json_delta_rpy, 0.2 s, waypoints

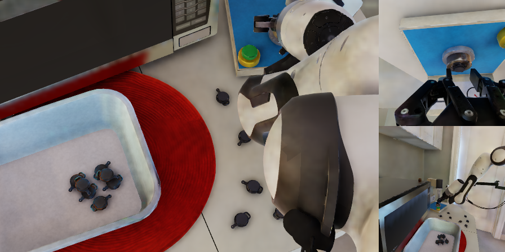R 761 -287 67, 63 -20 -75, 31 95 1, 37. Camera 162 90 954, 45 -14 -88, -31 -95 0

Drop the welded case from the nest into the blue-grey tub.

{"arm": {"position": {"x": 4.2, "y": -1.7, "z": -8.8}, "rotation": {"roll": -0.1, "pitch": 1.4, "yaw": 0.1}}}
